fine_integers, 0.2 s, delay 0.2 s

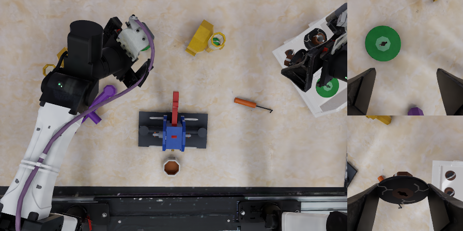R 458 -285 178, 40 57 -71, 56 -77 -30, 70. L 483 108 106, 38 -57 -73, -80 -59 5, 89. Camera 401 23 783, -11 -3 -99, 0 -100 3
45819,-28522,17763,-24465,-6382,-7891,6966,48259,10777,10586,23461,-11503,8985,8914

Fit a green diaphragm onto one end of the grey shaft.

48030,-34297,15643,-25985,-7484,-8030,2912,52431,11448,8620,25879,-9490,9136,8997
